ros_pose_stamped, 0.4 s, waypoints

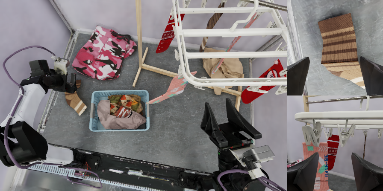R 279 -196 430, 79 32 53, 37 -93 1, 58. L 358 450 76, 45 1 -89, -2 -100 -2, 85. Camera 149 0 858, 28 5 -96, 17 -99 0
right_pose: {position: {x: 0.2788, y: -0.1959, z: 0.4301}, orientation: {x: -0.477, y: -0.095, z: -0.858, w: 0.164}}
right_gripper: {position: 0.0579}
left_pose: {position: {x: 0.3579, y: 0.4495, z: 0.0759}, orientation: {x: -0.973, y: 0.014, z: -0.231, w: 0.007}}
left_gripper: {position: 0.0851}

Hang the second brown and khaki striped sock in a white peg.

right_pose: {position: {x: 0.2793, y: -0.1957, z: 0.4301}, orientation: {x: -0.477, y: -0.095, z: -0.858, w: 0.165}}
right_gripper: {position: 0.0578}
left_pose: {position: {x: 0.3659, y: 0.4418, z: 0.0821}, orientation: {x: -0.968, y: 0.034, z: -0.248, w: -0.013}}
left_gripper: {position: 0.0861}
